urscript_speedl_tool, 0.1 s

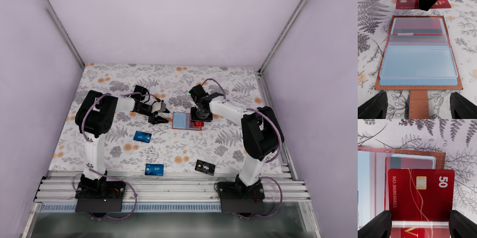R 136 793 455, -2 97 26, 100 1 2, 53. L -29 813 474, 89 45 -6, -6 -1 -100, 58. Camera 850, 4 87 49, 100 -4 0

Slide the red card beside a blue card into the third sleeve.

speedl(in_tool([-0.004, -0.005, 0.031, 0.00, 0.00, 0.00]), a=5) # right
rq_move(124) # right
speedl(in_tool([0.000, 0.000, 0.000, 0.00, 0.00, 0.00]), a=5) # left
rq_move(97) # left
